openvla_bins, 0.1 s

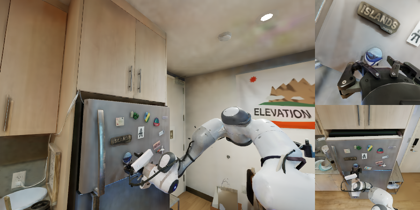R -183 344 812, -77 -12 63, 62 -39 68, 87. Camera 709, 1 -99 10

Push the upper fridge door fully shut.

127 128 129 128 128 128 254
